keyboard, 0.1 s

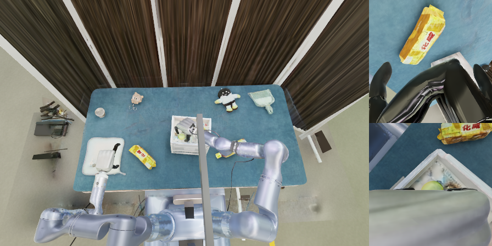R 6 1019 364, -31 88 -36, -67 7 74, 51, tips -11 94 122, -25 135 141, -26 84 88, -42 83 81, -55 84 64. L -336 1050 265, 51 79 33, 8 -43 90, 104, tips 31 70 134, 44 161 135, 36 81 79, 48 81 65, 66 80 60. Camera 1229, 2 92 40, 100 -2 0

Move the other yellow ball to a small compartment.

R> w1 x40
